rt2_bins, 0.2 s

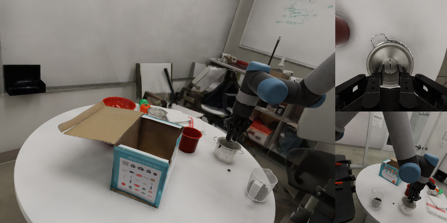R 533 -296 105, 0 0 -100, -41 -91 0, 24. Camera 237 520 506, 57 -71 -40, -70 -68 22

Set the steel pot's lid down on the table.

0 128 128 127 128 128 128 184
